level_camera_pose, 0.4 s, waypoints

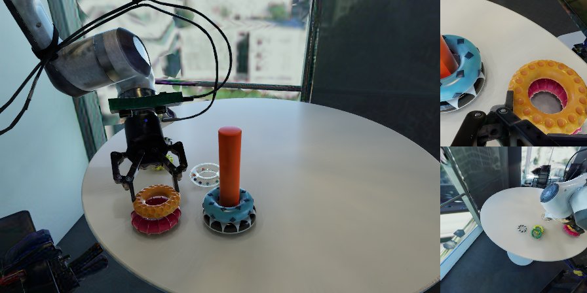R -125 364 467, 25 65 -72, -95 0 -32, 78. Camera 414, 0 48 88, 100 0 0
R469591367525565428405500468078

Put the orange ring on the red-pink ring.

R469590366524565428405500468048
